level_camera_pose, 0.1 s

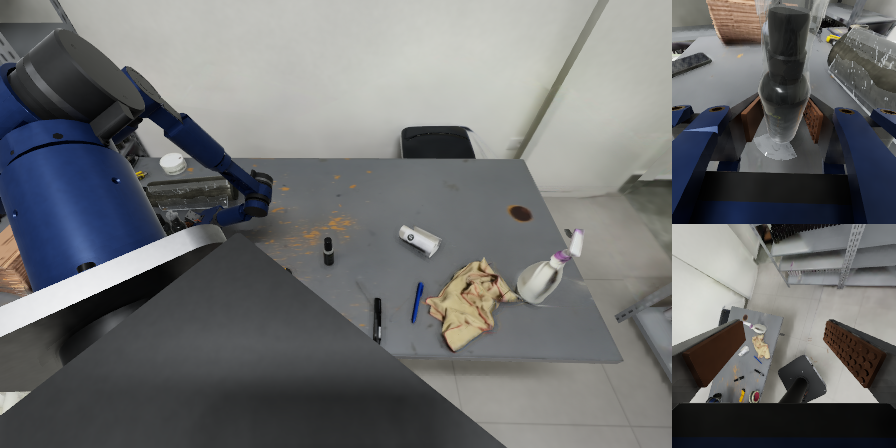R 573 103 -162, 37 81 46, 25 39 -89, 75. L -487 784 597, -84 51 18, 21 1 98, 38. Base. Head 40 51. Camera 871, -1 78 62, 100 1 0
R643526209537581546525539411075 L378696399416551518521501598038 B500500500 E500500

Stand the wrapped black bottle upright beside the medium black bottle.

L379696400415550520523500597000 E499500
